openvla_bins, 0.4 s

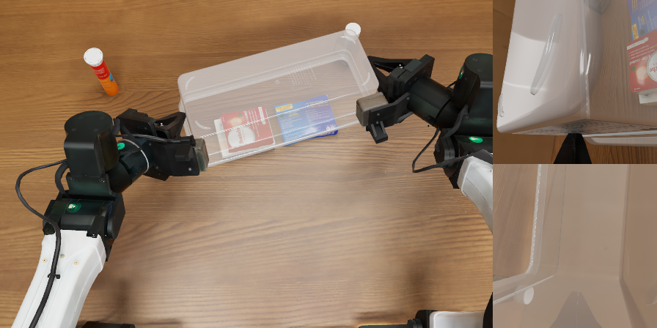R 203 -163 796, -64 -58 50, -17 -53 -83, 0. L -108 -71 773, 51 -56 66, 14 81 58, 0. Camera 923, 0 -33 -94

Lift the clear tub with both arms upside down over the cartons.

131 121 130 141 124 129 0 131 121 130 141 125 129 0
